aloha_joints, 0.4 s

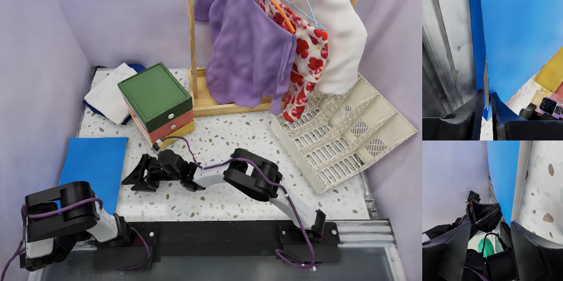R joints 67 137 82 37 -17 85, 163 301 76, 9 95 -28, -4 -28 -96, 55. L joints 110 87 27 -47 42 23, 68 423 21, 70 3 -71, 71 5 70, 11. Camera -157 31 973, 48 -1 -88, -1 -100 1
[1.920, 1.522, 0.475, -0.823, 0.729, 0.403, 0.12, 1.169, 2.387, 1.435, 0.654, -0.298, 1.489, 0.63]

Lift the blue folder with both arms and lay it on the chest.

[1.916, 1.508, 0.475, -0.823, 0.730, 0.386, 0.00, 1.169, 2.387, 1.435, 0.654, -0.298, 1.489, 0.65]
